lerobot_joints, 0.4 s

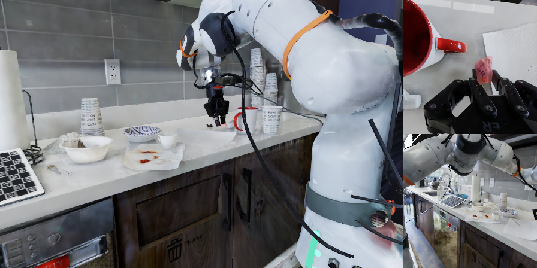R joints -2 55 -39 -64 22 97 -42, 625 -321 53, -26 -2 -97, -9 100 0, 32. Camera -182 486 270, 74 -64 -23, -66 -75 0
{"j1.pos": -1.7, "j2.pos": 54.6, "j3.pos": -38.7, "j4.pos": -63.8, "j5.pos": 22.5, "j6.pos": 96.9, "j7.pos": -41.5, "grip.pos": 37}

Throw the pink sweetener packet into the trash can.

{"j1.pos": -1.0, "j2.pos": 53.8, "j3.pos": -39.4, "j4.pos": -63.9, "j5.pos": 21.5, "j6.pos": 95.8, "j7.pos": -41.0, "grip.pos": 0}
